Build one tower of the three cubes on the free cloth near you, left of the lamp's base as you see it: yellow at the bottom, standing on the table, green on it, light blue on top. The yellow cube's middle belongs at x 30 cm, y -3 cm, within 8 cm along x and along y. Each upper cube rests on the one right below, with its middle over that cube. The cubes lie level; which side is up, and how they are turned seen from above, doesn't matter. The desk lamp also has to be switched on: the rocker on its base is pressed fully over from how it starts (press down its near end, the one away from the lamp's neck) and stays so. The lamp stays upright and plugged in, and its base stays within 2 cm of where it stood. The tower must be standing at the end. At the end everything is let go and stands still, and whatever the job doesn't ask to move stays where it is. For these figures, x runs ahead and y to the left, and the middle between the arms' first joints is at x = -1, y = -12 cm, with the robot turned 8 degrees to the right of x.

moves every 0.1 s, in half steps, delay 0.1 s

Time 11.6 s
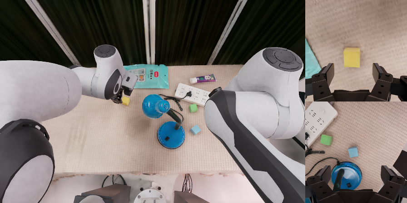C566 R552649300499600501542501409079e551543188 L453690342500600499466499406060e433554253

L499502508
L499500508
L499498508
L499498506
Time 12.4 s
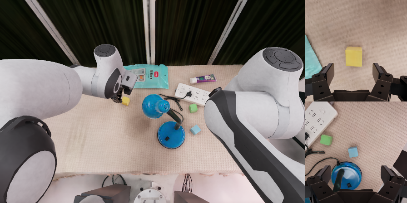C566 R552649300499600501541501409079e551543188 L453691343500600499467499406060e433555254

hold
hold
hold
hold
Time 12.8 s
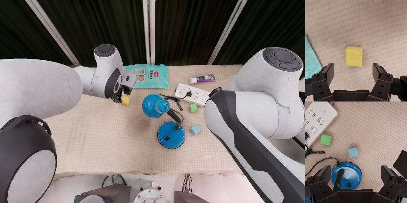C566 R552649300499600501541501409079e551543188 L453691343500600499466499406060e433555254

L502514498
L503530496
L505548497
L505562497
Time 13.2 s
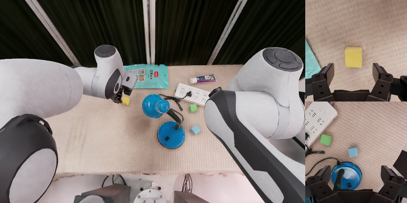C566 R552649300499600501541501409079e551543188 L453693343500600499465499406060e433556255

L505562497502500500500
L504556499
L504542501
L502530502
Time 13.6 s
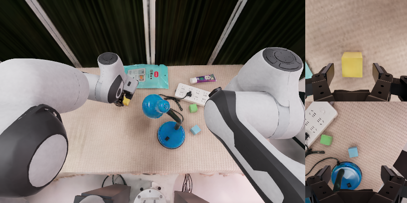C566 R552649300499600501541501409079e551543188 L453702342500600498465499406060e434559260

L502520502
L501514504
L501510504
L501508504
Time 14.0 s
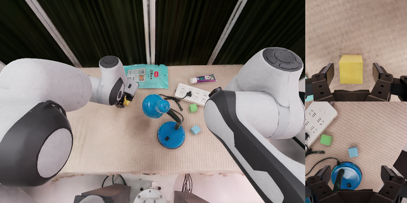C566 R552649300499600501541501409079e551543188 L453705342501600498465499406060e434561263

L501506504
L501504504
L501504504
L501502504
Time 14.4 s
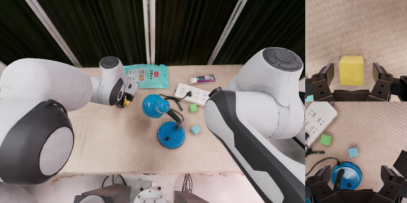C566 R552649300499600501541501409079e551543188 L454706342501600498465499406060e434562263

L502502502
hold
L500502500502500502460
L500502500502498502460
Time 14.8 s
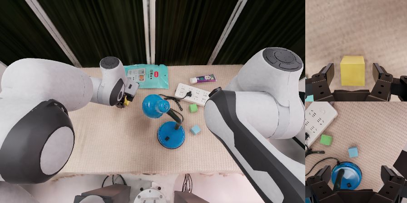C566 R552649300499600501541501409079e551543188 L454706342501600499464500407059e434562263

L498500500502498500460
L496500499500498500460
L496500497500498500471
L496500497500498500475
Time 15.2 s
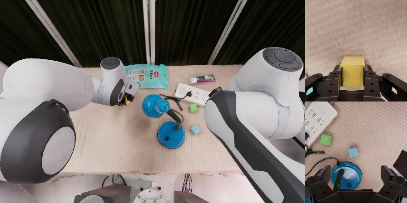C566 R552649300499600501541501409079e551543188 L454707343500600500465500407025e435562263

L498500498500498500475
L499500496500500500475
hold
hold
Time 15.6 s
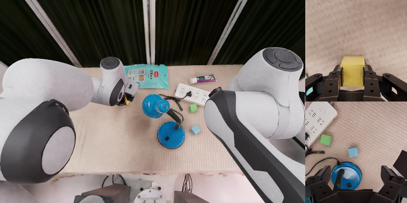C566 R552649300499600501541501409079e551543188 L454707343500600500465500406025e435562263

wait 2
R495510513500492500500 L500478498
R493520527500484500500 L501458496
R488532543500474500500 L502432480
R485542558500464500500 L503410462
R486546563500464500500 L504404448498504500490
R488548563498462500493 L504406423
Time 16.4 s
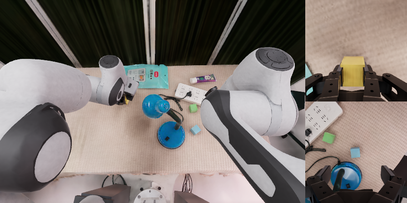C566 R550651303499600501550502414079e551542192 L454702342500600501465501406025e434559260

R490546563498460500493 L507414408496506499490
R491544559500460500494 L507424399496506499490
R493542560500460500500 L508436392496506499490
R494544556500460500500 L509444386496506499490
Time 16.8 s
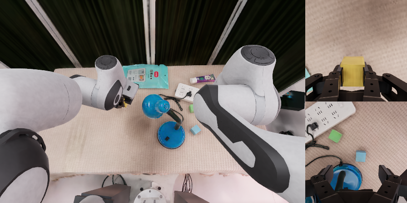C566 R548657310500600501565501424072e550542202 L455692333500600501462501407025e433552248

R494542554500460502500 L511452386496506499490
R496544552500460502500 L513462384496506499490
R496546552500460502500 L515470385
R495546550500460502500 L517478387498504498490
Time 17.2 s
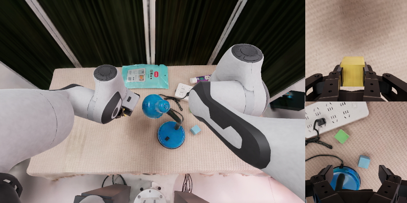C566 R547663315500600500578500437072e550543211 L456688319499600500458500409025e432547237

R493550550500460502494 L519490390
R493552548502460502494 L520502394501502494490
R493552548502462502494 L521508398501502494490
R494556546500460502500 L520520404
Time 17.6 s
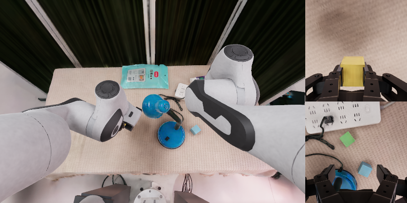C566 R546668320501600500588499453066e549545218 L458689304498600499455499411025e432544228

R494558544500460502500 L518528412501502496490
R494556542500462502500 L516530424
R495544536502474502500 L512516447
R494546531502474502500 L508514467
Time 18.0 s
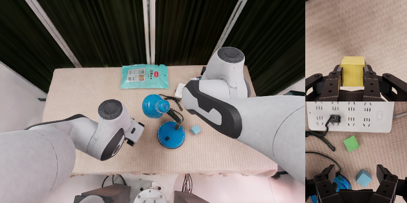C566 R546675324501600500595499470065e548547225 L461695291498600500452499412025e432544225

R495546529502474502500 L506514481
R495546528502472502500 L506516487
R495544526502476502500 L506520487
R498538524502480502500 L508520489
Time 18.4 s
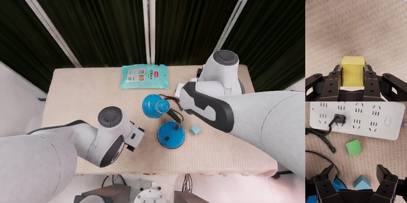C566 R545680326501600500598499481065e548549230 L461697288499600501453500412025e433544225

R500532522502484502500 L508516491
R500530520502486502500 L509512496
R503528519502486502500 L507508497
R503530517502486502500 L507506497
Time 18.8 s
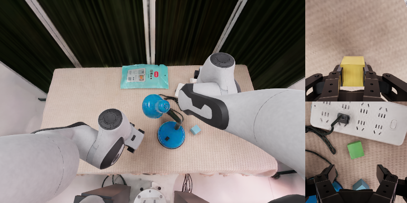C566 R544684326501600500599499487065e547550233 L461698287499600501453500412025e433544227

R503530517500486502500 L506506499
R503526517500488502500 L506506499
R505520517502492502500 L504504499
R505516517502494502500 L504502501
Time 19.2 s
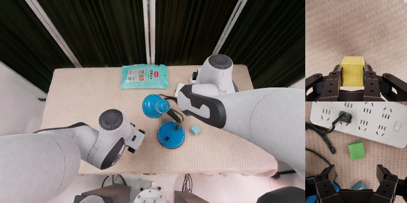C566 R544687327502600499600498491065e547551235 L462699287499600500453500412025e434544227

R505514515502494502500
R505512515502494502500 L501500506
R505512515502494502500 L499498506
R506510513 L499500504
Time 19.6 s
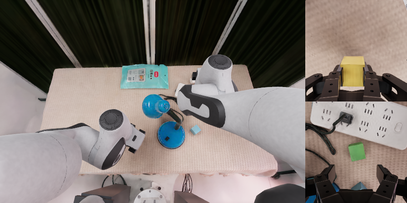C566 R544687327502600500600498493065e547552236 L462699287500600500454500411025e434544228

R504510509
R501506506
hold
R494498499
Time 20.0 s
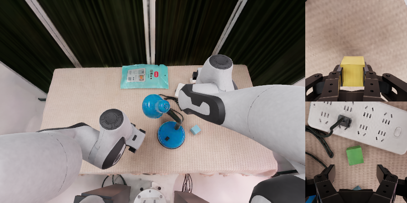C566 R545689329501600500600499495065e547553238 L462699287500600500455500411025e434544228

R494496497
R496496497
R498496498
R501496496
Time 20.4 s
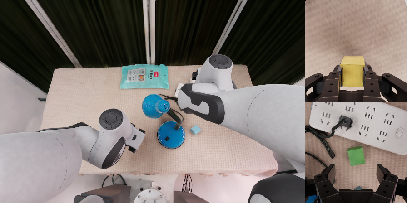C566 R544689329501600500600499494065e547553238 L462699287500600500454500411025e434544228

R501496496
R501496496
R501496496
R501496496
R501506496500496500494
R502518498500492500494
R502532498500486500495 L500504500
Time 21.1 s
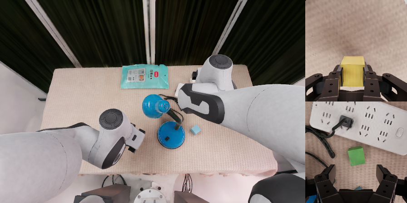C566 R544689329500600500600500495062e547553238 L462699287500600500454500411025e434544228

R504546499500480500500 L500512500
R505560497500480500500 L502520498
R503566496500482500500 L504526501
R501564496498488500500 L504528501
